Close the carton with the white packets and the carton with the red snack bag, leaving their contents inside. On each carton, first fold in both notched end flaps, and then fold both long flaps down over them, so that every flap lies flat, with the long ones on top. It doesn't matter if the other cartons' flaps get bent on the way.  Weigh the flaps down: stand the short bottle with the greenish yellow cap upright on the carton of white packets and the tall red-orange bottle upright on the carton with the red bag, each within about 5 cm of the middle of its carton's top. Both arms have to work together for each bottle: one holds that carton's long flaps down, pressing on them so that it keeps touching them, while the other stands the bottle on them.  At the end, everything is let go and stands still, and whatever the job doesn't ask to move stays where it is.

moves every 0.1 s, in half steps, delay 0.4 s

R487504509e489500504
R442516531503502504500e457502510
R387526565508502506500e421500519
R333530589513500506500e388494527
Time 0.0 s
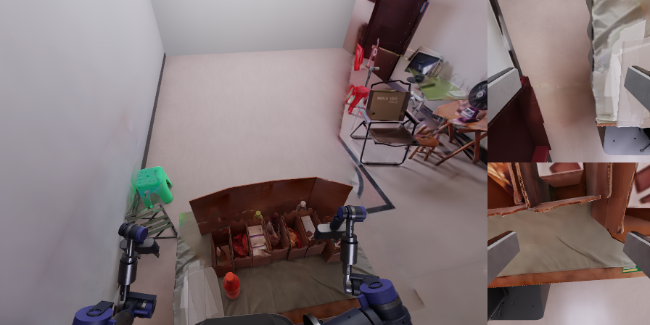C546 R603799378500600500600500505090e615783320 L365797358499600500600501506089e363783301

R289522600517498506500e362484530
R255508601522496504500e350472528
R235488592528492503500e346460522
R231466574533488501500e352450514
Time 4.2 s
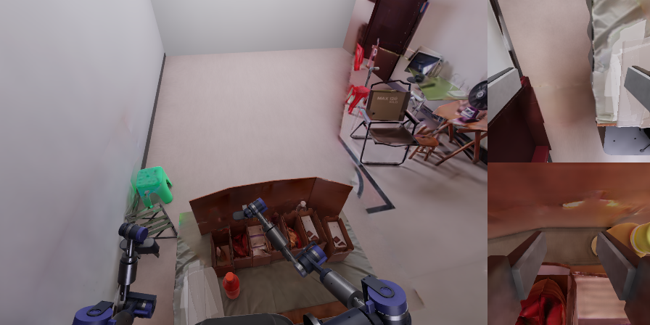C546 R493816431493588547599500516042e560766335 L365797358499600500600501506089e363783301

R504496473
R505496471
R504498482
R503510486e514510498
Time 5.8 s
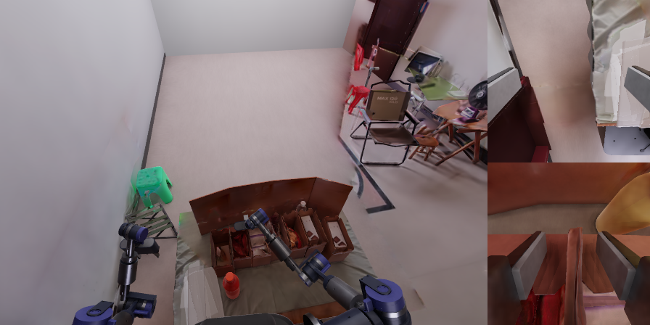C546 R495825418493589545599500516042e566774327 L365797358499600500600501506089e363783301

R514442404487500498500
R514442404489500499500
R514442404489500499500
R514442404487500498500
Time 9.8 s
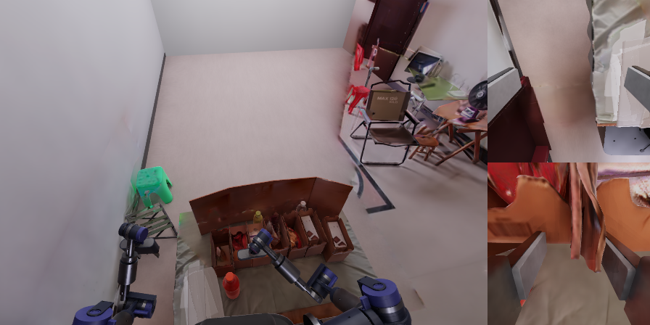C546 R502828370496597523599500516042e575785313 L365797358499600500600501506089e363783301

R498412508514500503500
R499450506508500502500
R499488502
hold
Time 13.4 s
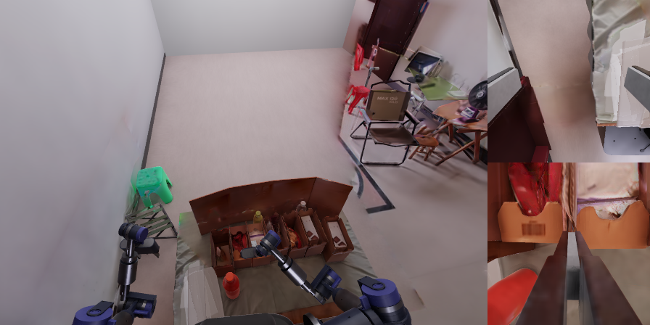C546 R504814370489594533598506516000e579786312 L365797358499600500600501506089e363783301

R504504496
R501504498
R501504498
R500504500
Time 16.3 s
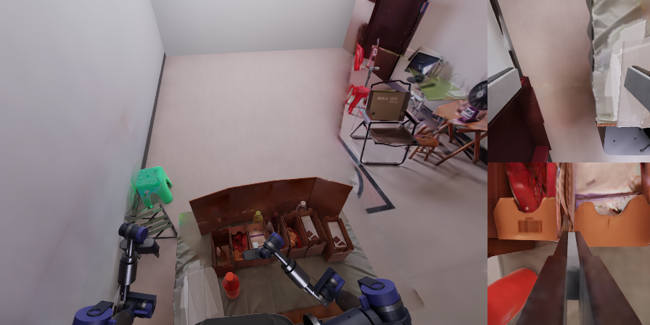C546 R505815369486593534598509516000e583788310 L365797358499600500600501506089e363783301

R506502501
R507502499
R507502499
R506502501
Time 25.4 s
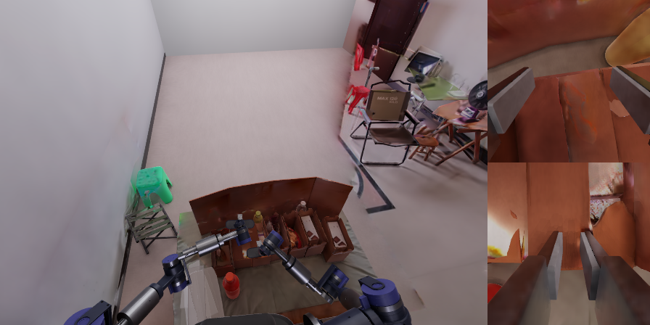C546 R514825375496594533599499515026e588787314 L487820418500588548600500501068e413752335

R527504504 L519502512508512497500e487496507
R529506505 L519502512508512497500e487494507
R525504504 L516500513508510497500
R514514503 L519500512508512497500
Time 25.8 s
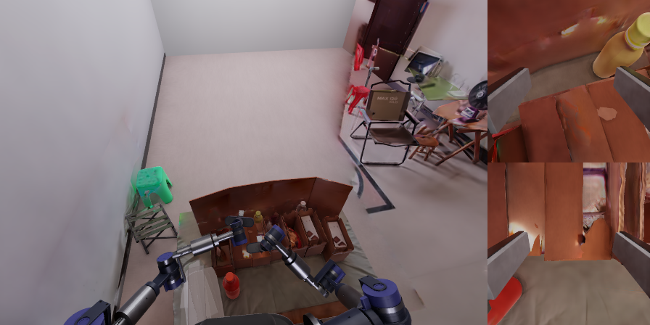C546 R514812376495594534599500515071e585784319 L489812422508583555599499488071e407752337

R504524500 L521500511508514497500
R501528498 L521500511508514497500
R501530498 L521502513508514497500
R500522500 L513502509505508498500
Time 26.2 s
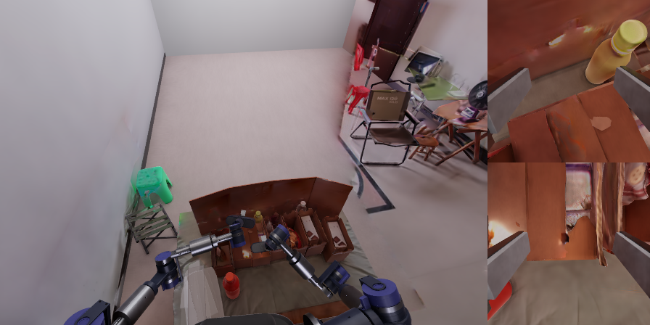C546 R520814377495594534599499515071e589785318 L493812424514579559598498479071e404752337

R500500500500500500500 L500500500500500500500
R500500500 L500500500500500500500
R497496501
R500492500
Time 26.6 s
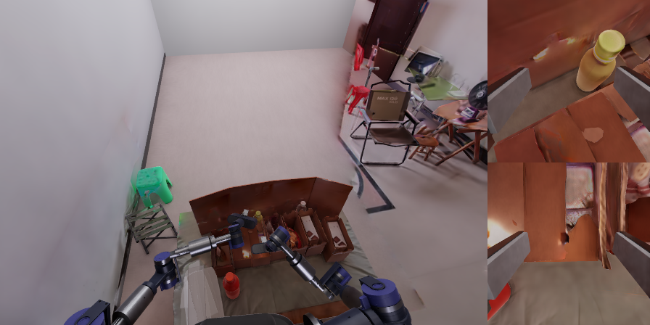C546 R519816377494594534599500515071e591786317 L498812426522575562595497469071e403752337

R500494500
R500500500
hold
hold
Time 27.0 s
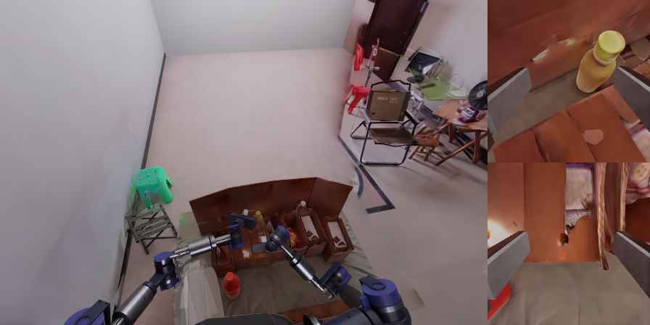C546 R519816377495594534599500515071e591786317 L498812427522575562595497469071e403752337

R499498502 L502500501
R497500501 L504500502501502498500
R497500501 L505500503503504499500
R496500503 L504502502
R496500503 L504502502
L504500502503502499500
R499502502 L505500503
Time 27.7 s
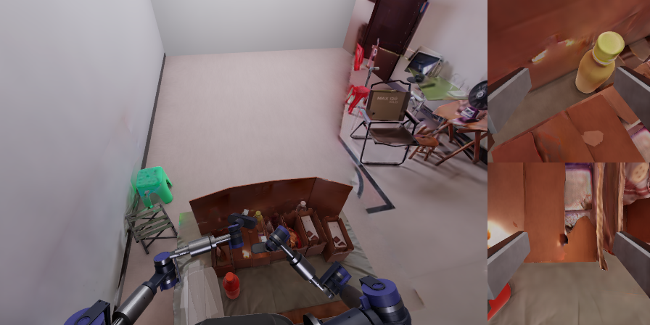C546 R519815377495594534599500515071e590786317 L499812427523575562595497468071e403752337

R498502504 L504502502500504500500
L505500503501504498500
R499502502 L505500503
R499504502 L504500502503502499500
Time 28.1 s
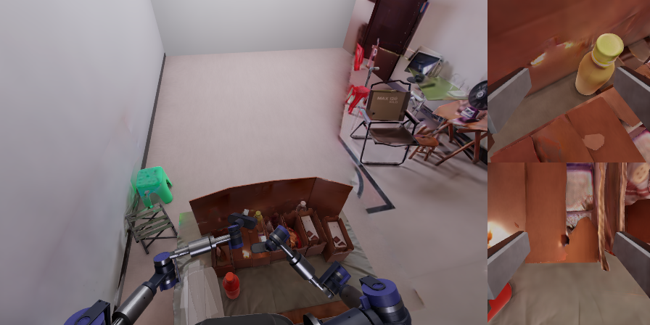C546 R519815377495594534599500515071e590786318 L499812428524574563594497467071e403753337

L504500502
R499502502 L504500502502502501500e496492507
R499502502 L505500503502504501500e496492507
R499504502 L504498504
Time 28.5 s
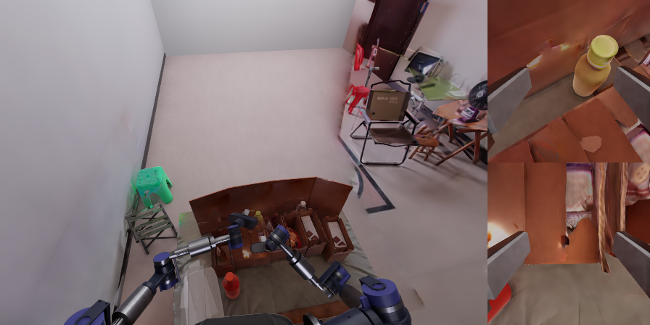C546 R519815378495594534599500515071e590786318 L500812428526573563594497465071e402753337

R499504502 L503500504501502498500
L504500502503502499500
R500502500 L503500504503502499500
R500504500 L505500503
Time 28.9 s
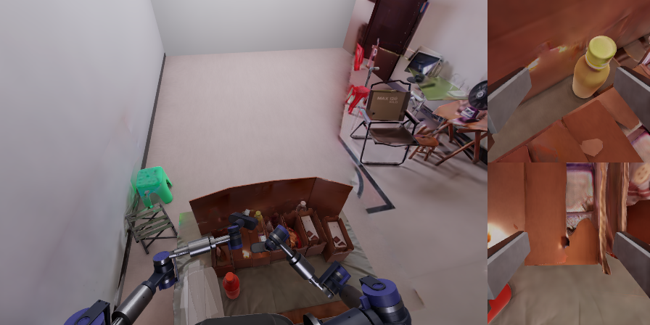C546 R519816378495594534599500515071e590786318 L501813428527572564593498463071e402752338

R500500500 L500500500
R500500500 L500500500
hold
hold
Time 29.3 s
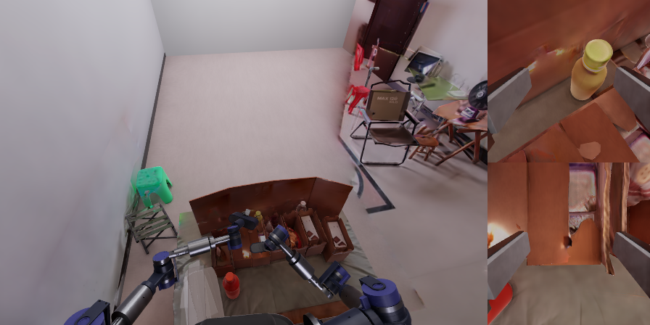C546 R518816378494594534599500515071e589786318 L502812429529571564592497461071e401752338

R504502502
R508502502
R511502501
R510502503
R506502501
R506502501
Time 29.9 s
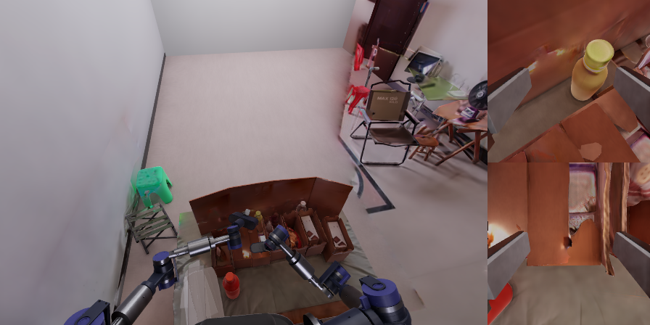C546 R518816378494594534599500515071e590786318 L502812429529571564592497461071e401752338

R508502502
R508502502
R506502501
R504498500
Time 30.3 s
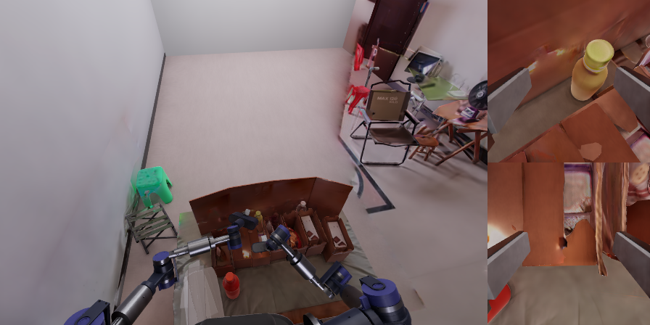C546 R520816378494594534599501515071e591786318 L502812429529571564592497461071e401752338

R500496500
R492492498
R483488498
R489492499
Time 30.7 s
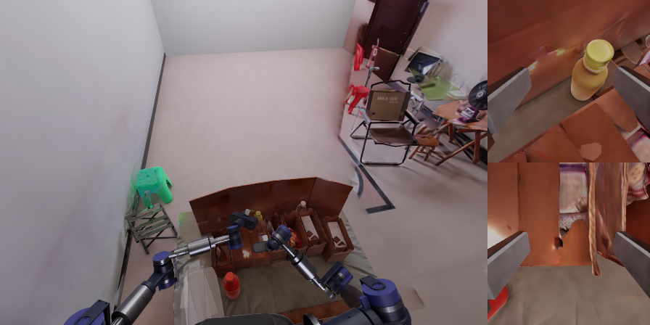C546 R521816378494594534599500515071e592786318 L502812429529571564592497461071e401752338

hold
hold
hold
R497508501 L505500503503504499500
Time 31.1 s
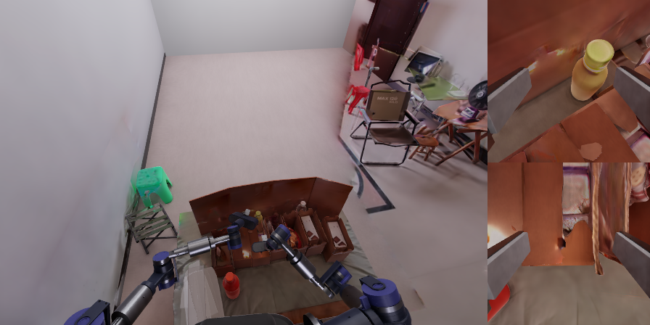C546 R520814378494594534599500516071e591786318 L502812429529571564592497461071e401752338

R497516501 L511500505505508498500
R498514499 L510500503503506499500
R498514499 L509502504503504499500
R496518498 L513500506505506498500
R494520499 L513502506505508498500
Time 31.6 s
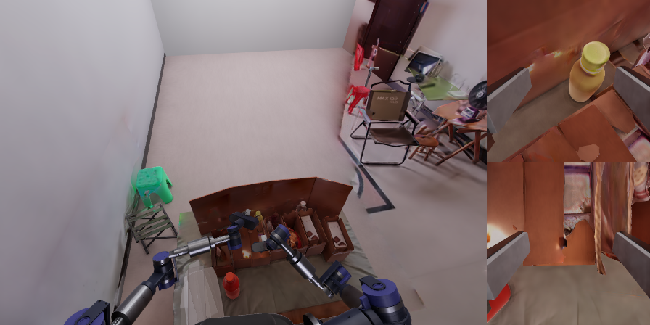C546 R519815378495594534599500516071e590786318 L503812429531570564591497459071e401752338

R496514500 L508502506504506497500
R492510498 L509502504504506497500
R488512496 L513500506505508498500
R487512496 L513500506505508498500
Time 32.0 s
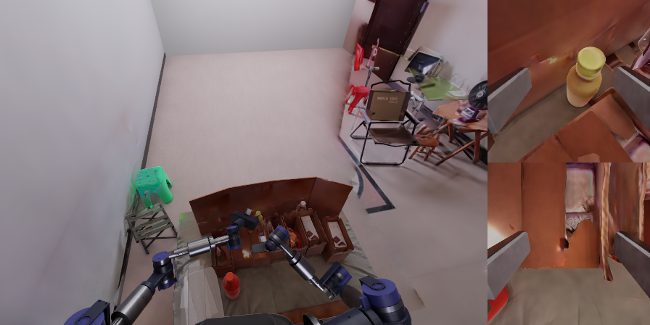C546 R519818378495594534599500516071e591786317 L505812430534568565590497456071e401753337

R484512496 L513500506505508498500
R484512496 L513502506505508498500
R487510496 L510502507504508500500
R495510497499498497465 L508502506504506500500
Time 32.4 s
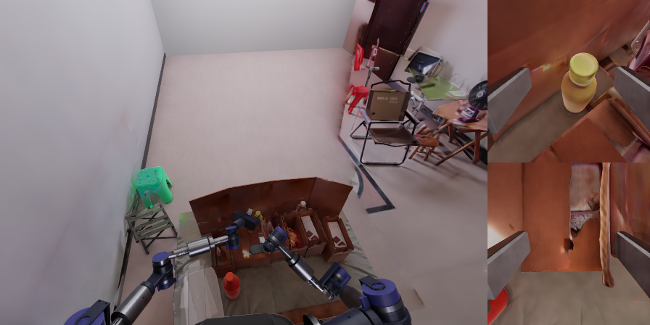C546 R517821378495594534599500516071e590786316 L508812431539565565587497451071e401753337

R501512498499498497465 L509500504504506497500
R503512499501498498482 L509500504504506497500
R503512499 L507500504
R503510499499498497500 L507500504503504499500
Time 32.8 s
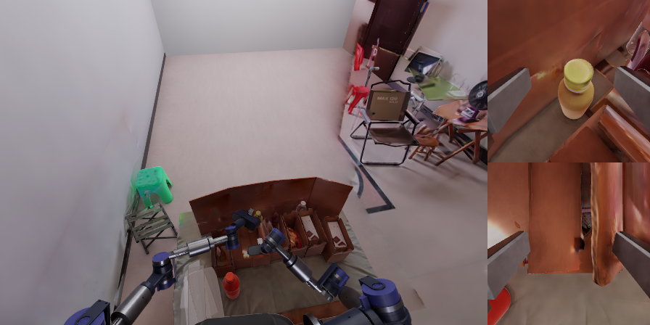C546 R515823377495594534599499516063e589787315 L510813433543562565584499446071e401753337

R503510499 L507500504
R502508501501498498500 L505500503503504499500
R502508501 L505500503
R503506499 L505500503503504499500
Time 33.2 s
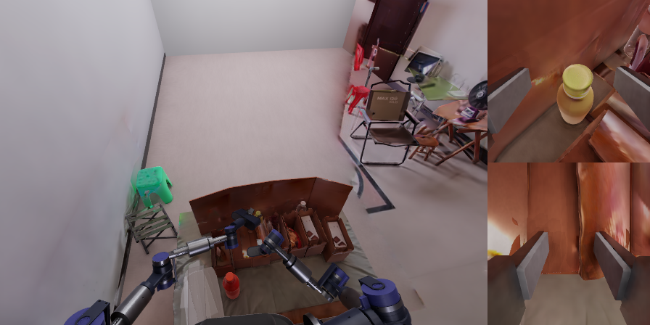C546 R514826377496594534599498517038e589787315 L511813434546560565582498443071e401753337

R503506499501498498500 L504500502
R503506499 L504502502
R500504500 L504500502502502501500
R500506500
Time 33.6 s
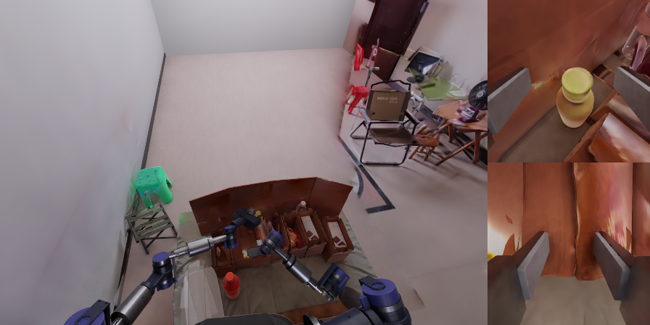C546 R515827377496594534598497518038e589787315 L512813435548559565581499441071e401753337

R500506500
R500506500
R500504500
R500504500
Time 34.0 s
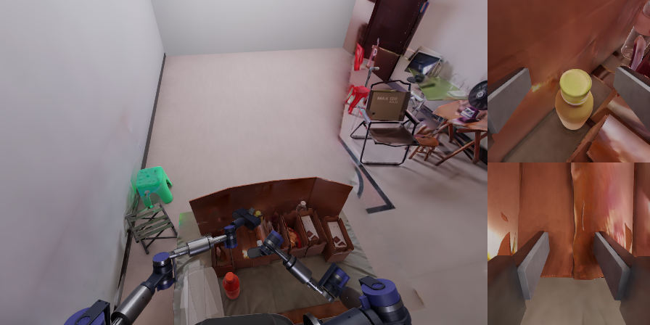C546 R515828377497594535598496519038e590787314 L513813435549558565580500440071e401753337

R500504500
R500506500
R500504500
R501504498
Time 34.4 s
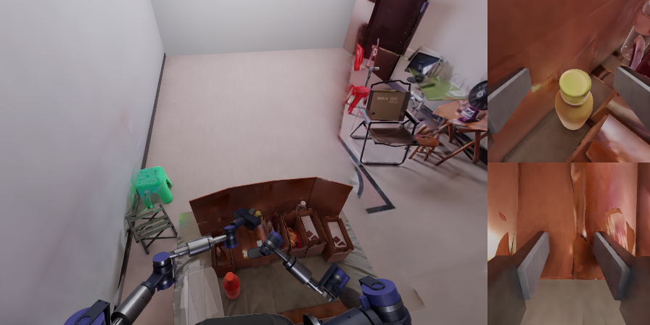C546 R515829377497594535598496519038e590787314 L513813435549558565580500440071e401753337

R500500500
R500500500
hold
hold
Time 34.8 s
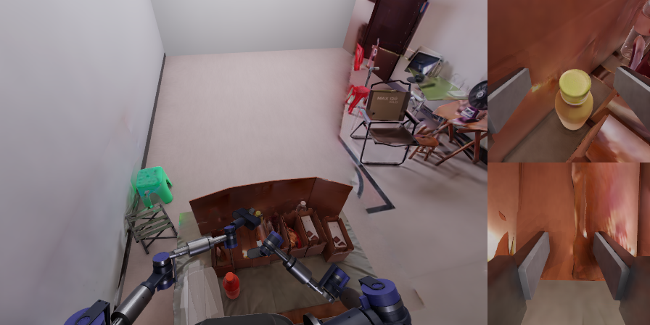C546 R515829377497594535598496520037e590787314 L513813435549558565580500440071e401753337

L504510504500500500489
L507520508500500500489
L513524506
L513526506
L512526508
L510522507
L509522504500500500489
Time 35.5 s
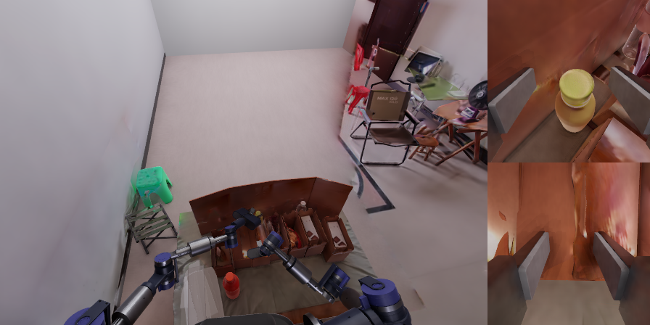C546 R515829377497594535598496520037e590787314 L514816437549558565580500440062e404753336

L507524504500500500489
L504516500500500500460
L503504499500500500460
L500500500500500500463
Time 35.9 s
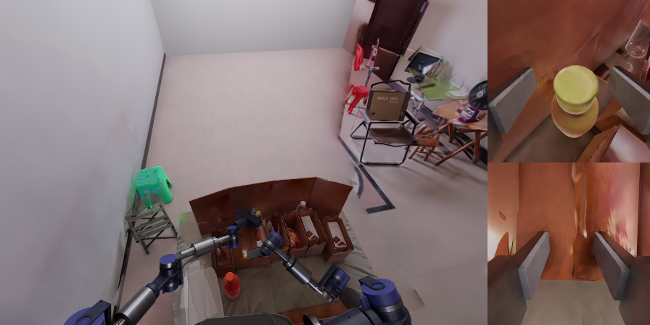C546 R515829377497594535598496520037e590787314 L516821438549558565580500439059e409753335

L500500500500500500464
L500500500498500499464
hold
L500478500
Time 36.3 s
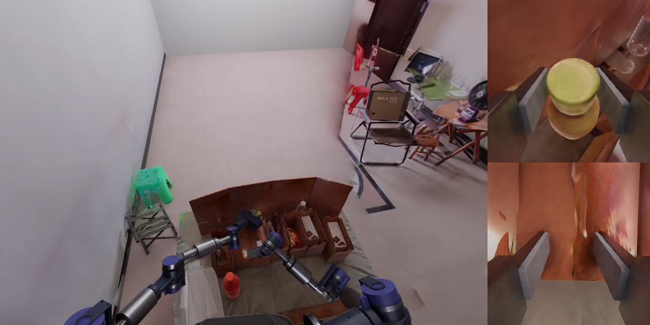C546 R515829377497594535598496520037e590787314 L517823439549558565580500439037e412753333

L500456500
L500420500
L498392504
L500380504
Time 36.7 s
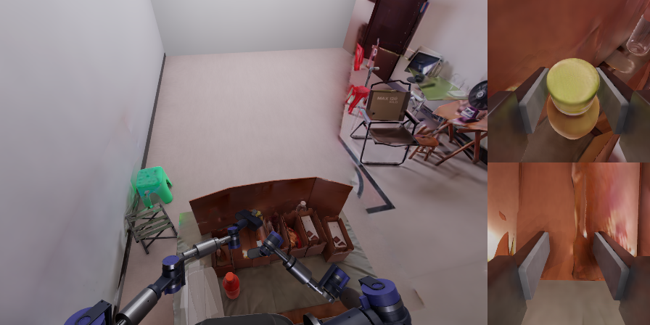C546 R515829377497594535598496520037e590787314 L517823438549558565579500439037e412753334

L498382504
L496406500
L492430498500504500490
L493440496
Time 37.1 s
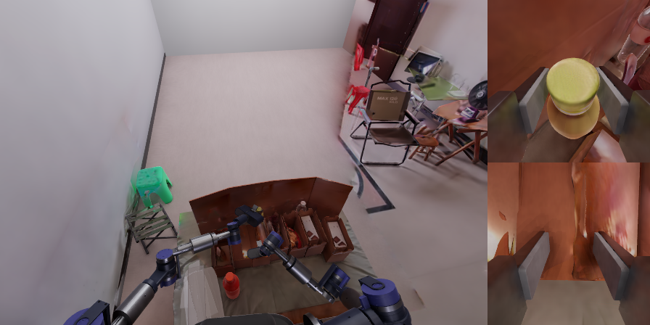C546 R515829377497594535598496520037e590787314 L517806438549559564580500439037e405748340

L493440496500504500490
L490454479500508500490
L489466463500512500490
L486470453500514500490
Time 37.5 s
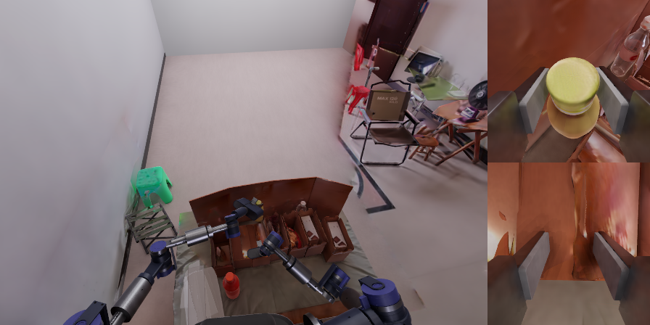C546 R515829377497594535598496520037e590787314 L516788437550559564579500438037e399741345

L483468449500514500490
L488458434500516500490
L494450419500520500490
L496446413500522500490
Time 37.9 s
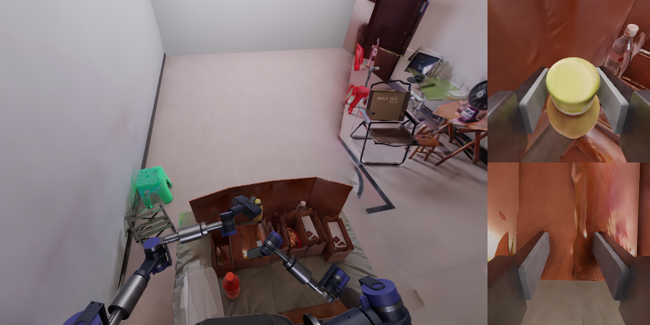C546 R515829377497594535598496520037e590787314 L514779432554559560574500433037e392738348

L495448415500520500490
L498470450500512500490
L500492487
hold
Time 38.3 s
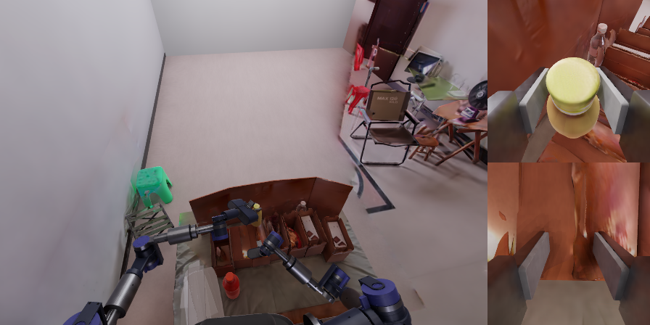C546 R515829377497594535598496520037e590787314 L512770416562558553565500424037e381736349

hold
hold
hold
hold
